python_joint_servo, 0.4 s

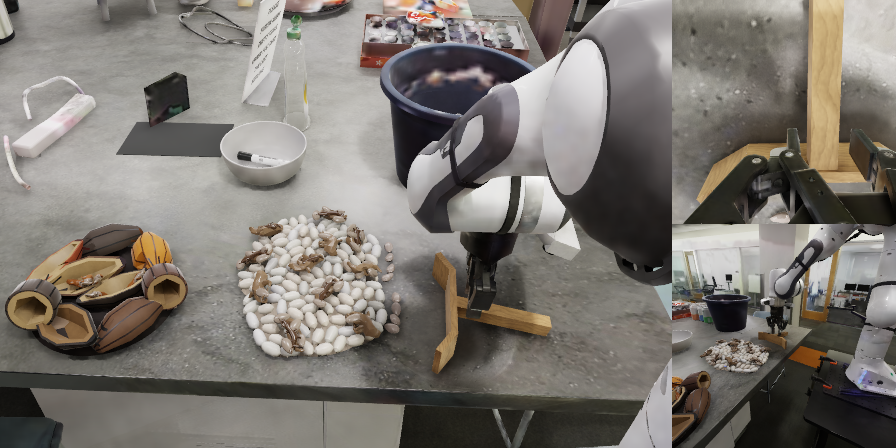R joints -12 4 10 -139 -1 143 -85, 483 -16 52, -2 0 -100, -99 13 1, 45. Camera -124 199 717, 76 -1 -65, 0 -100 1
arm.servo_j([-0.217, 0.066, 0.183, -2.433, -0.015, 2.487, -1.484])
arm.gripper.move(0.045)

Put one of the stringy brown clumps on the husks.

arm.servo_j([-0.202, -0.056, 0.208, -2.350, 0.084, 2.303, -1.227])
